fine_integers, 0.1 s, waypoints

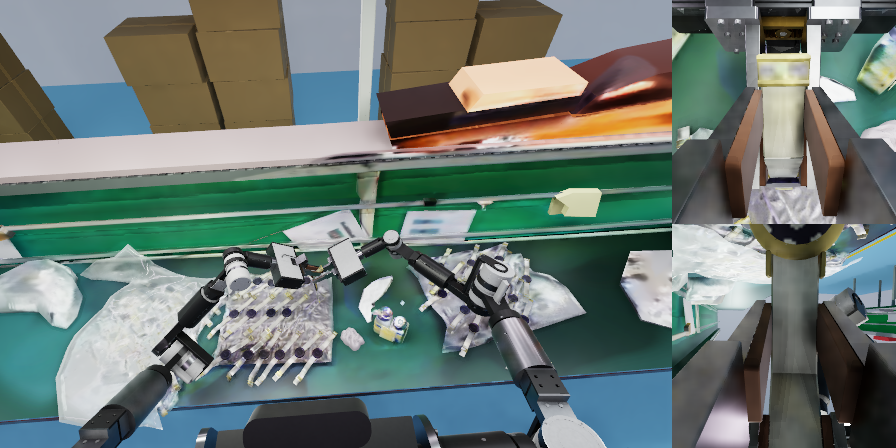R 575 6 198, -24 91 -34, -97 -26 0, 17. L 576 2 237, 20 -75 -63, -97 -26 0, 17. Camera -58 -39 1146, 68 -3 -73, -7 -100 -2
57484,630,19753,-16796,12935,11820,1684,57584,180,23716,19385,-14891,9254,1668

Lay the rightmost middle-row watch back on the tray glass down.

57519,658,19847,-16804,12843,11813,1153,57602,180,23766,19400,-14916,9265,1060
